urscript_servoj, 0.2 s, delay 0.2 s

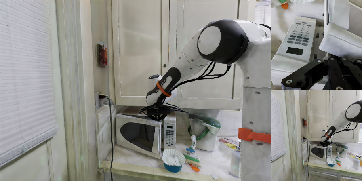R joints 15 2 -27 -126 -23 145 44, 589 -162 242, 23 -31 -92, 65 76 -9, 0. Camera -78 423 561, 85 -52 -11, -52 -85 0
servoj([0.2630, 0.0299, -0.4749, -2.2006, -0.4062, 2.5221, 0.7711])
rq_move(255)

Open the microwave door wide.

servoj([0.2851, -0.0244, -0.4419, -2.2475, -0.4340, 2.4846, 0.8461])
